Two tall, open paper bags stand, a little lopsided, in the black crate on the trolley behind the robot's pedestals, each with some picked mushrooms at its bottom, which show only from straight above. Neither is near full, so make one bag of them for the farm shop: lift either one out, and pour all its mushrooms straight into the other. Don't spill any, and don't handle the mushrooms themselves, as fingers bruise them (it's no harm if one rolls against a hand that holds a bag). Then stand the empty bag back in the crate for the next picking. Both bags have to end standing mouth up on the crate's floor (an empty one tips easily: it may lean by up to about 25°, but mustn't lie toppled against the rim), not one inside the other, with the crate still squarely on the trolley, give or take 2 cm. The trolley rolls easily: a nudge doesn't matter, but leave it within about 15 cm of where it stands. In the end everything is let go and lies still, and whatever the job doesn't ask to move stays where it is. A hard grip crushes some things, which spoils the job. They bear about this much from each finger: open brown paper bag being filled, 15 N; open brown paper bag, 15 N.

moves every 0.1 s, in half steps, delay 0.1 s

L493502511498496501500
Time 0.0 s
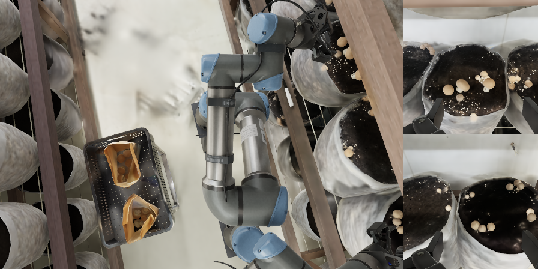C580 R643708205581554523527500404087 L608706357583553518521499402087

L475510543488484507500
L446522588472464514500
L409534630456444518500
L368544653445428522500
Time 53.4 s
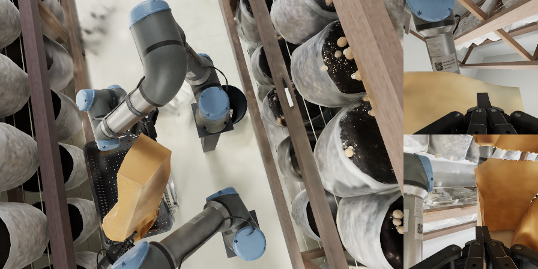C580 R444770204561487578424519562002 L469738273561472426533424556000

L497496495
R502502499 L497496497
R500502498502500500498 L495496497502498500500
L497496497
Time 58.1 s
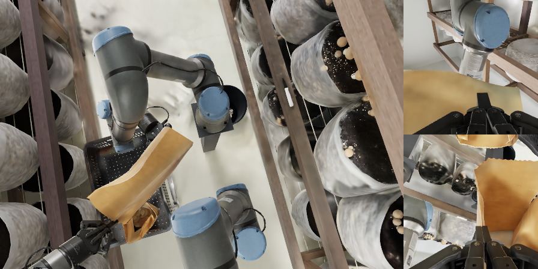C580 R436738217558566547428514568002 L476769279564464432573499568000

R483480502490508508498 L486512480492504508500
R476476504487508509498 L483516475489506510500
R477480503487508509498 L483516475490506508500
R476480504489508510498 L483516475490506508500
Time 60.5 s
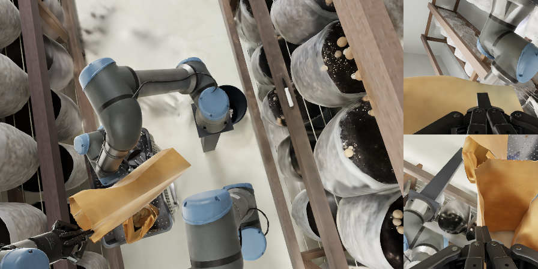C580 R425716211542590512436520574002 L460774253573472438568540561000

R500470490492502508498 L484494471497498512500
R500472490492502508498 L484494471495498511500
R502470492492502508498 L484494471495496511500
R499478494494502507498 L490496481496498507500
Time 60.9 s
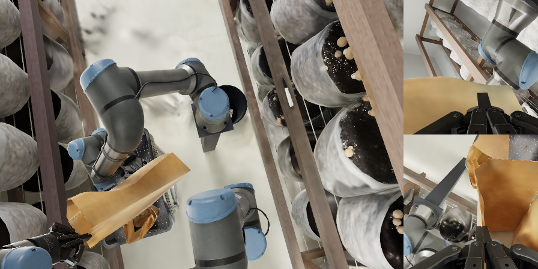C580 R424711209538592507436521574002 L457773248576475440564546561000

R503478497494502507498 L490494481498498508500
R503476497494502507498 L489492479496500509500
R505468495492502508498 L484488471495498513500
R503466495492502508498 L484488473495498513500
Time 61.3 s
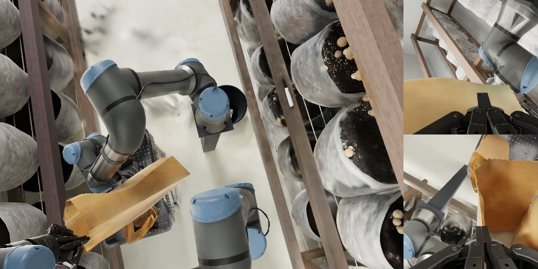C580 R425707208535594503436521574002 L455772244578478441561551561000

R505466495491502510498 L484488473495496511500
R503466495491502510498 L486488474495498511500
R503468495491502510498 L486490474495498511500
R508438500484504517498 L473470458488498522500
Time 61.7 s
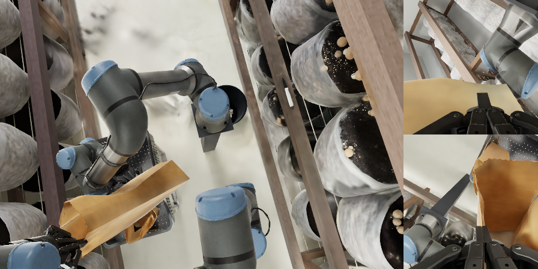C580 R425701207529596498436522574002 L452770239580482443556557560000

R513406505477508525498 L458452443484496531500
R522380518472512532498 L452430437479498536500
R527382525472514532498 L452426445479500534500
R533384535474516531498 L455420456477502534500
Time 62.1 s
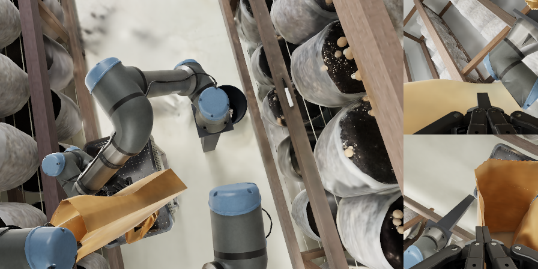C580 R428685208514597483436523574002 L445761230583492446543572555000

R536386538476516531498 L458416461478502532500
R541392541475516533498 L455416464478502532500
R545396542475516533498 L449416463478502532500
R531434526485512521498 L464448477487500521500
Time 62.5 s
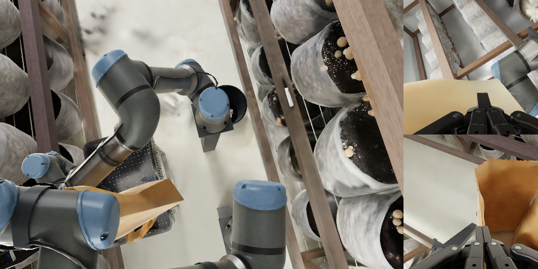C580 R434665215493594467440523576002 L437746222584501445527586543000

R514470512496506509498 L484476490496500509500
hold
hold
hold
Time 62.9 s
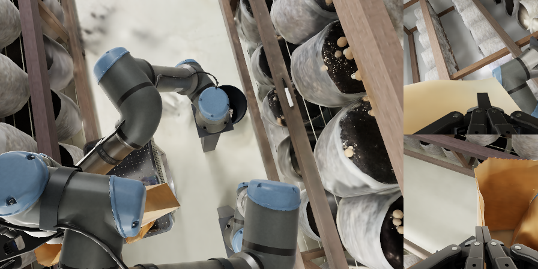C580 R437660217485592463441522578002 L434741220584504445521589540000

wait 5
L489500510500502500500
L466500537500508500500
L432502576500518500500
L403502620500528500500
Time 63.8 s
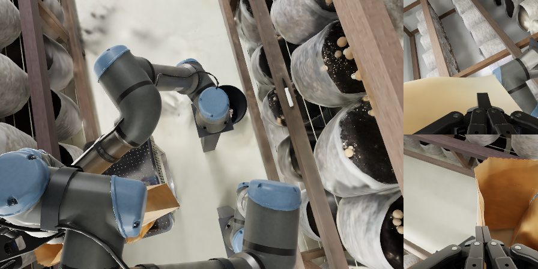C580 R437659217485592463441522578002 L430741224582505443522589539000

L385504659500534500500
L381504693500538500500
L388504722500542502500
L404506742502546500500
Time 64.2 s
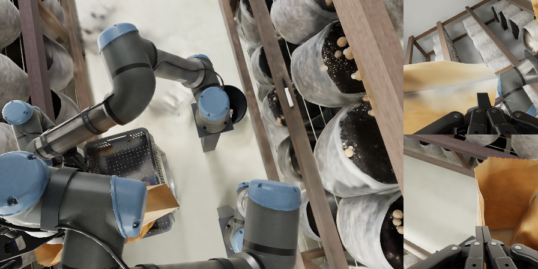C580 R437659217485592463441522578002 L410741254567505426530589533000

L426506752502546500500
L453504750502546500500
L478502735500542502500
L496504711500538500500
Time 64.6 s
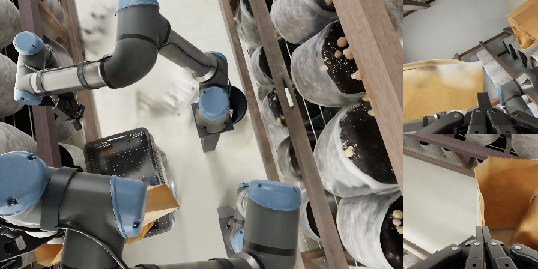C580 R437659217485592463441522578002 L398742299543506410538589524000

L510502677500532500500
L514504635500524500500
L513502583500516500500
L506502536500506500500
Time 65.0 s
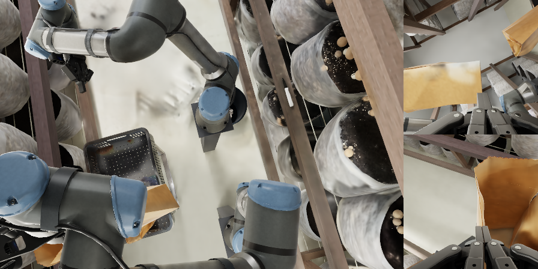C580 R437659217485592463441522578002 L399742329525506403542589516000

L502502509
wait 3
R495504503
R482514508498500501498
R461530515498502501498
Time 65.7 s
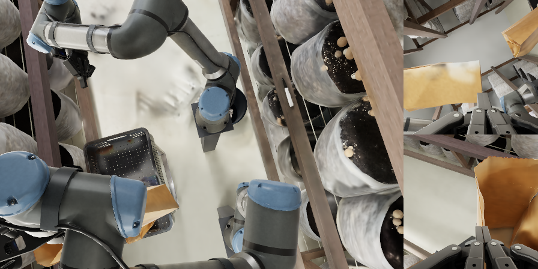C580 R437660218485592463441521578002 L400743332523506403542589516000

R439548524495504503498
R422566534497504503498
R409582546495504505498
R400600554494506507498
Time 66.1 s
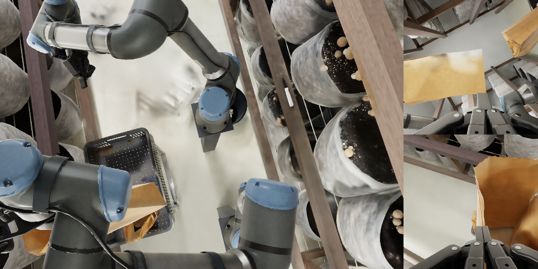C580 R426669222482591462442522579002 L400743332523506403542589516000

R398616564492508508498
R399632570494508509498
R405646578494508509498
R414660584494508509498
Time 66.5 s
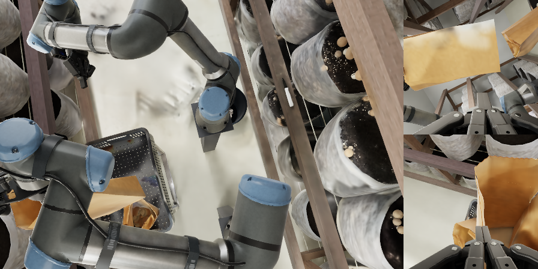C580 R407690234475588459445522581002 L400743332523506403542589516000

R427670589494508509498
R441678591493508511498
R459682591493508511498
R477684587493510511498
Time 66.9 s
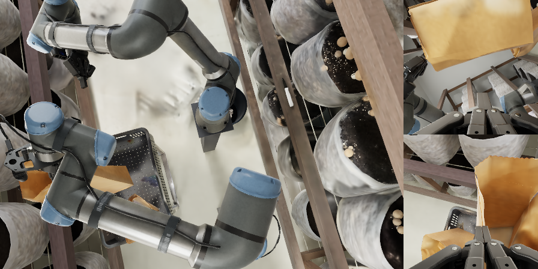C580 R395720250467584458448521583002 L400743332523506403542589516000

R495680581495508511498
R511678575495508511498
R527670568495508511498
R538660557495508511498
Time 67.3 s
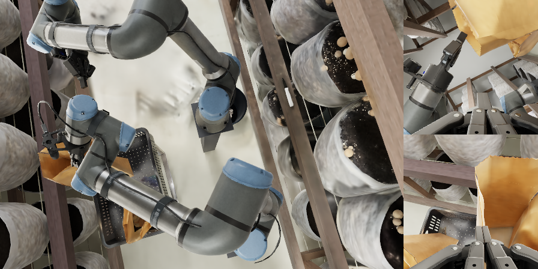C580 R394753265459580457451520585002 L400743332523506403542589516000

R546646546495508511498
R551630537498508510498
R554614530498506510498
R553598521498506508498
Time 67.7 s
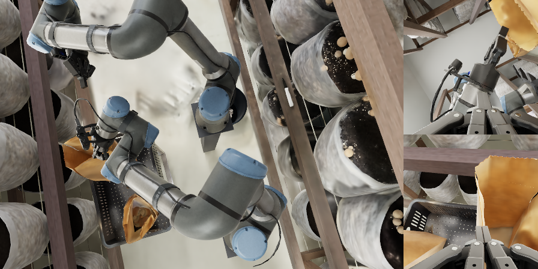C580 R402778273451576458454518587002 L400743332523506403542589516000

R548580516498504508498
R541564510499504506498
R532546506
R520530503
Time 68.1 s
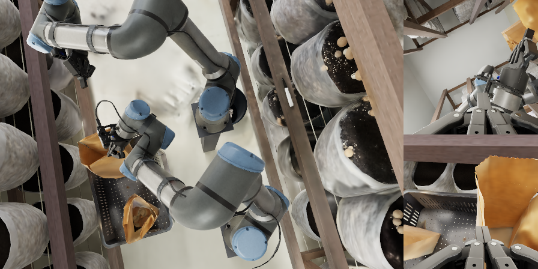C580 R411792276446574459456517588002 L400743332523506403542589516000

R508514500
R502506500
hold
hold
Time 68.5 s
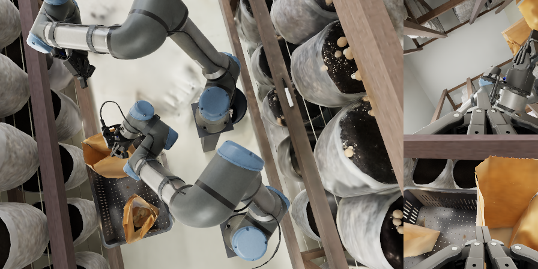C580 R413794276446574459456517588002 L400743332523506403542589516000

hold
R500506500
R500510500
R500512500
R500512500
R502510499
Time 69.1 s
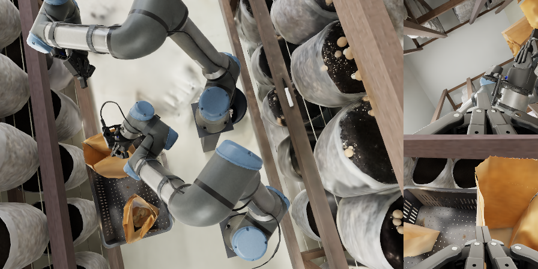C580 R412796276446573459456517588002 L400743332523506403542589516000

R502510499
R500508498
R500508500
R500506500
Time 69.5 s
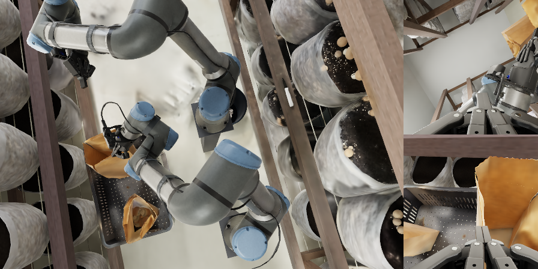C580 R413797276446573459456517588002 L400743332523506403542589516000

R500506500
R500506500
R500508500
R500508500
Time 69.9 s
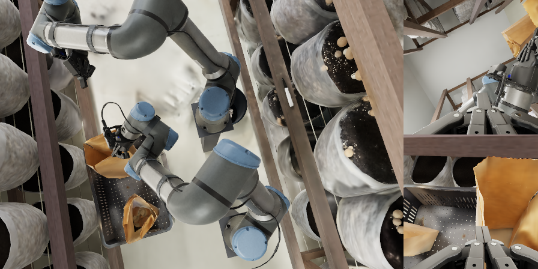C580 R412798276446573459456517588002 L400743332523506403542589516000

R500508500
R502506499
R502508499
R502508499
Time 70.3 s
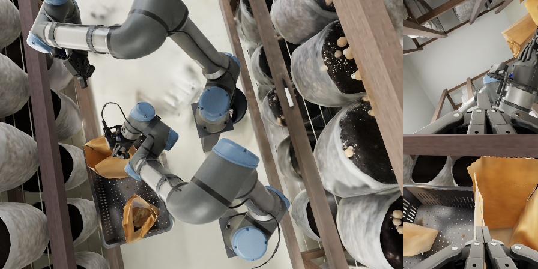C580 R412799276446573459456517588002 L400743332523506403542589516000

R500508500
R500506500
R500504500
hold
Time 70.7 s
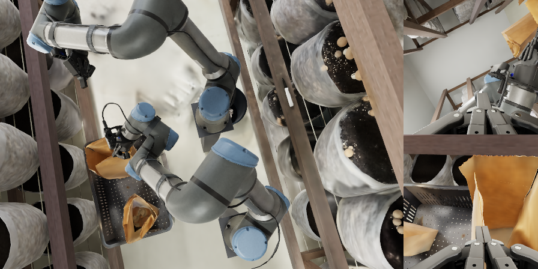C580 R412800276446573459456517588002 L400743332523506403542589516000

hold
hold
hold
hold
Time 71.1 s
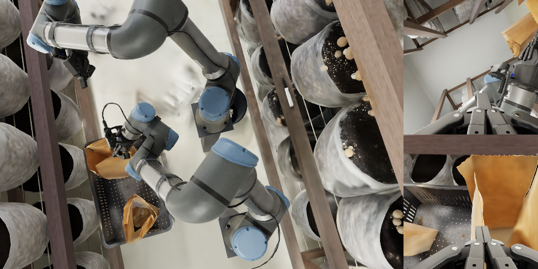C580 R412800276446573459456517588002 L400743332523506403542589516000

R500500500500502500524
R500500500500502500524
R500500500500500500523
R500500500500500500511
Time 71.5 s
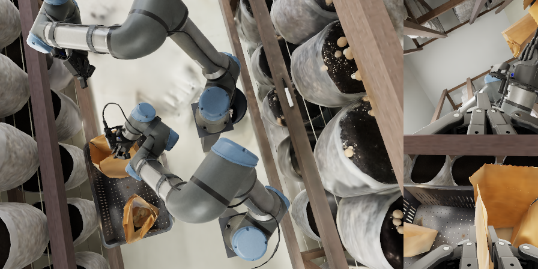C580 R413800276446573459456517588020 L400743332523506403542589516000

hold
hold
hold
hold
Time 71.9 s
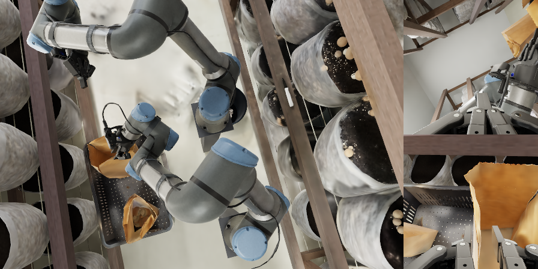C580 R412800276446573459456517588026 L400743332523506403542589516000

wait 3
R508472508500500500513
R516444518500500500513
R520416536500500502525
R518412545500500502514
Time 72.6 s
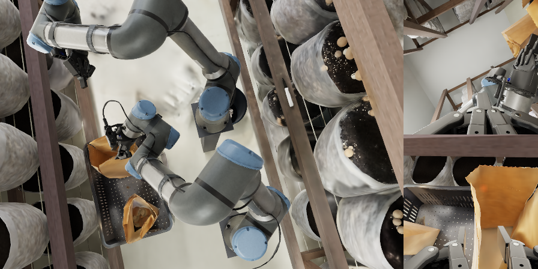C580 R414795278446574459456518588039 L400743332523506403542589516000

R514404561500500502512
R510400570
R504430550
R501468523
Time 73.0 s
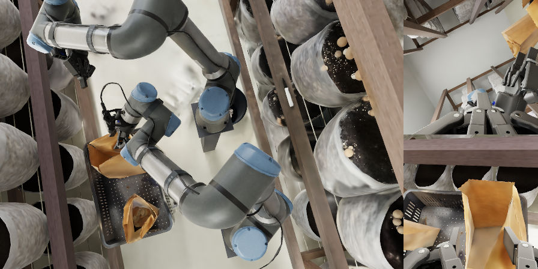C580 R417779289446573458456518588052 L400743332523506403542589516000

R500496500
hold
hold
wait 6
L500500500500500500540
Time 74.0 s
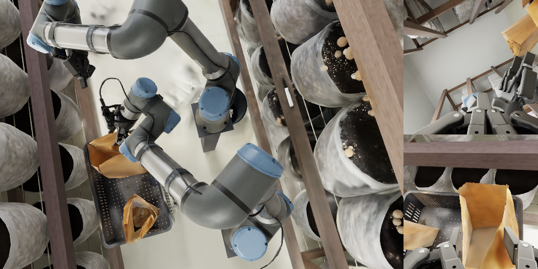C580 R417776290446573459456517588052 L400743332523506403542589516000

L500500500500500500540
L500500500500500500540
L500500500500500500539
L500500500500500500526
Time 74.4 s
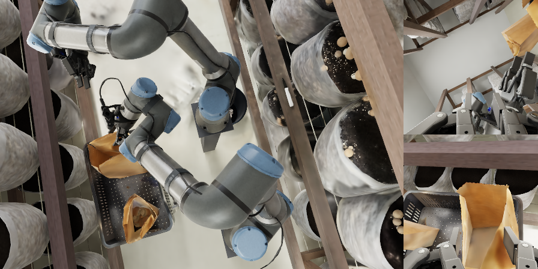C580 R417776290446573459456517588052 L400743332523506403542589516033

L500500500500500500513
hold
hold
hold
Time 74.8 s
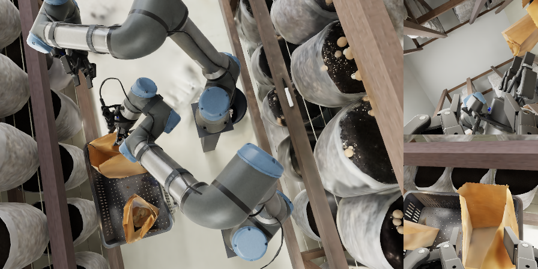C580 R417776290446573459456517588052 L400743332523506403542589516052

hold
hold
hold
hold
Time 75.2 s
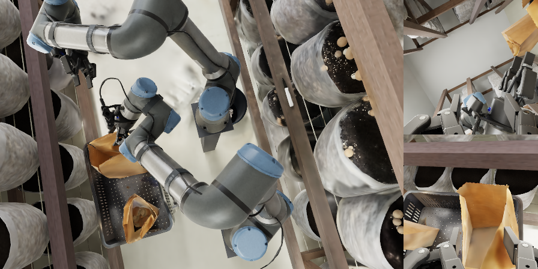C580 R417776290446573459456517588052 L400743332523506403542589516052

hold
hold
hold
hold
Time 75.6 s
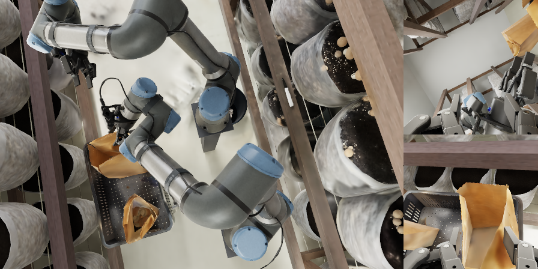C580 R417776290446573459456517588052 L400743332523506403542589516052

hold
hold
hold
hold
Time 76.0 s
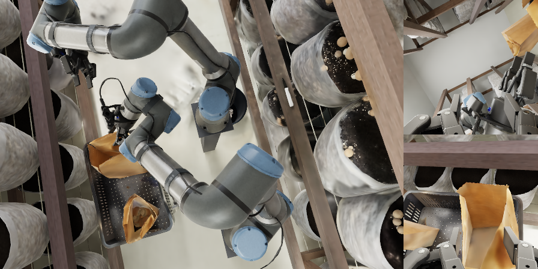C580 R417776290446573459456517588052 L400743332523506403542589516052

done
